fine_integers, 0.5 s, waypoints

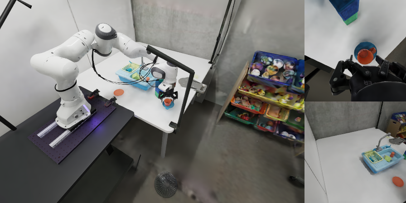R 448 -448 76, -1 0 -100, 49 -87 -1, 87. Camera -265 -733 848, 60 36 -71, 51 -86 -1
44754,-44818,7623,-30312,-8021,145,8716

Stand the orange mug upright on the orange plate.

44897,-44818,7385,-30372,-8031,43,8760
